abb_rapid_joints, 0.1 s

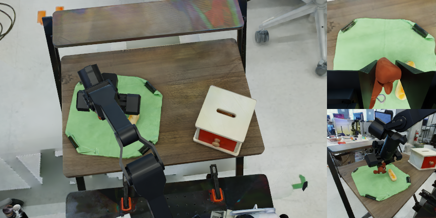R joints 23 132 102 -36 14 29, 507 175 69, 47 -6 -88, -15 -99 0, 31. Camera -125 57 1204, 47 -3 -88, -6 -100 0
MoveAbsJ [23.5,131.8,101.8,-35.5,14.0,28.9], vmax, fine, tool0;
g_MoveTo 31.2;

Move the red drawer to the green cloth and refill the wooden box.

MoveAbsJ [22.5,131.2,101.4,-35.8,13.9,28.4], vmax, fine, tool0;
g_MoveTo 26.0;
